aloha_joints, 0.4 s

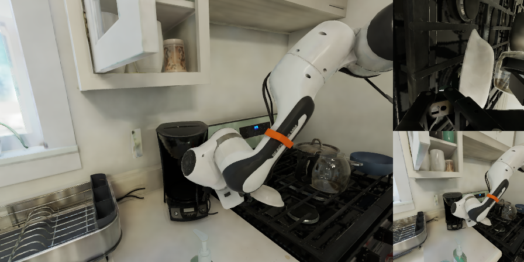R joints 25 37 17 -102 -51 89 -119, 496 181 92, 7 -84 -53, 7 -53 85, 65. Camera 60 682 465, 84 -49 -23, -51 -86 -4
[0.438, 0.650, 0.304, -1.780, -0.898, 1.553, -2.077, 0.74]

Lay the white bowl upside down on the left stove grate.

[0.428, 0.655, 0.331, -1.773, -0.857, 1.610, -2.049, 0.74]
